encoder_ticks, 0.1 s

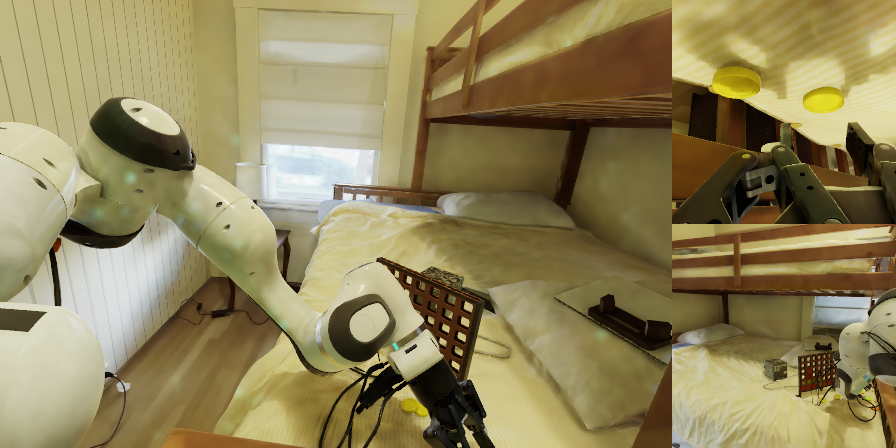R joints 49 70 -60 -128 31 160 82, 475 -311 155, -11 -72 -68, 98 -19 5, 44. Camera 30 -280 641, 83 47 -30, 51 -86 5
2603,2848,1365,593,2401,3874,2978,44

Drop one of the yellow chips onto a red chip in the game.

2584,2840,1376,606,2398,3874,2950,44
